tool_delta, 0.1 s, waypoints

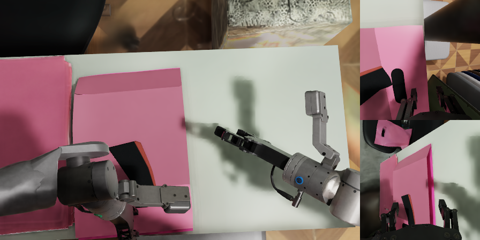R 101 853 159, -71 50 50, 61 79 7, 71. L -91 897 -12, 18 95 -24, 8 -26 -96, 36. Camera 985, 0 98 21, 100 0 0

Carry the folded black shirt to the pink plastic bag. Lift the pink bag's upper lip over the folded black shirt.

R500500500500500500501 L499489481501501500517
